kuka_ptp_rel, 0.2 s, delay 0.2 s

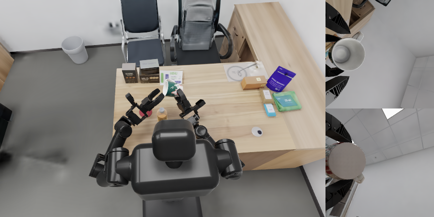R joints -1 -22 27 -113 -101 -3 33, 464 -59 278, 63 42 66, 61 26 -75, 84. L joints -5 30 -16 -124 78 19 -16, 447 12 287, 50 -79 35, -76 -21 62, 94. Camera -164 41 1175, 48 -2 -87, -7 -100 -2

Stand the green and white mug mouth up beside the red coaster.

R: GRIP(59.6)
L: PTP_REL {A1 -1.24, A2 -1.37, A3 -1.31, A4 0.71, A5 -0.96, A6 0.04, A7 0.88}
L: GRIP(94.4)
